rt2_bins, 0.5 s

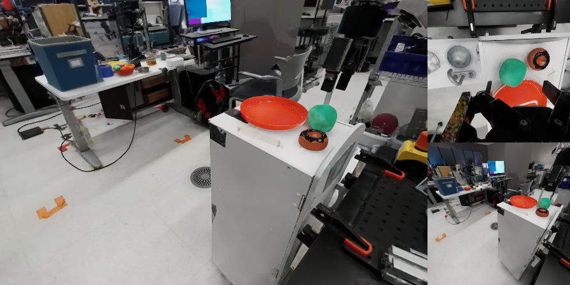R 460 -43 94, 0 21 -98, 0 98 21, 88. Camera 291 470 277, 62 -53 -57, -66 -75 -1

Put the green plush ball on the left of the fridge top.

0 128 134 99 128 127 130 0
